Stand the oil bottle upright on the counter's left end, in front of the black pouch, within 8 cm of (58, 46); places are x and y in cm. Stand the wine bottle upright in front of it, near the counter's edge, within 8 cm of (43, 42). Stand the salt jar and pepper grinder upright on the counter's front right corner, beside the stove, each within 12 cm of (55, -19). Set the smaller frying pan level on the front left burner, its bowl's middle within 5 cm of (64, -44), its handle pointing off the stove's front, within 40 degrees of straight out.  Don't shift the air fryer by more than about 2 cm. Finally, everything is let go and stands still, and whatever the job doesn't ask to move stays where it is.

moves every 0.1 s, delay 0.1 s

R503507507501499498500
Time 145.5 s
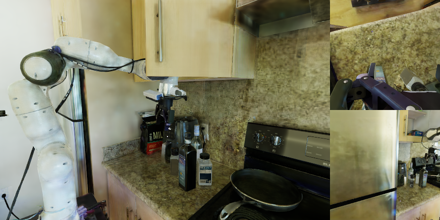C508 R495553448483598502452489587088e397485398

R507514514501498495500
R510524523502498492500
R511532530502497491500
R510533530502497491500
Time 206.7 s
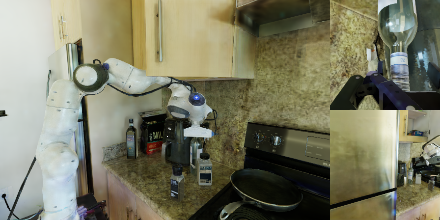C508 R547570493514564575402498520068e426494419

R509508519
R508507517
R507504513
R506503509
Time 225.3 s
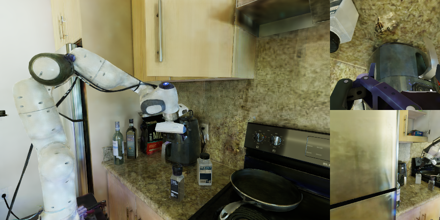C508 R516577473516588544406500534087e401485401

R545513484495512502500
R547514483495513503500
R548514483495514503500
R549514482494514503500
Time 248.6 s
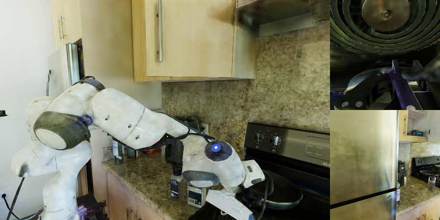C508 R578611394547578540436500576026e441516359

R500477502
R501479502
R501479502
R501481502
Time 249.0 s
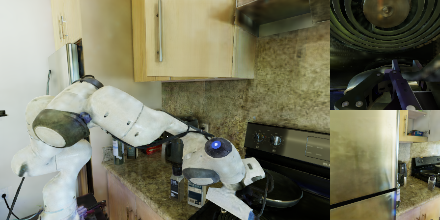C508 R578609394548578540436500576026e441514359

R500486501
R499493501
R498499501
R498503501
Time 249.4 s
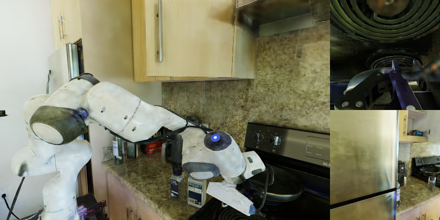C508 R579604394549578540436501577026e439513359

R498504501
R499503501
hold
R502500499
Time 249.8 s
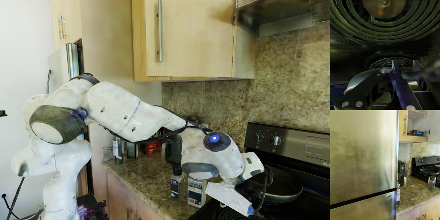C508 R578605394548578540436500577026e439513359

R503499499
R503499499
R503499499
R503499499
R497499492
R492500485
R481500475500501499490
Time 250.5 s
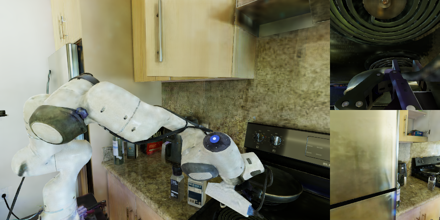C508 R578605393548578540436500577026e438512359

R472501469
R472501474
R468501474
R465501475
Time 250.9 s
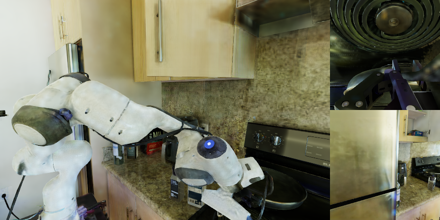C508 R572605384550577540437500578026e433512355

R468501480499500501490
R465501478
R463502477
R465502480
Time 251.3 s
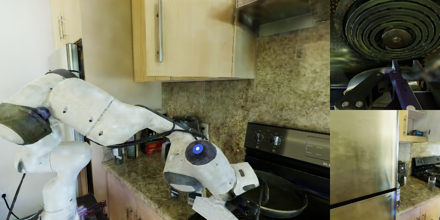C508 R564604375551577539438501579026e425510351

R463502478
R461502477
R465502481501499502490
R464502480
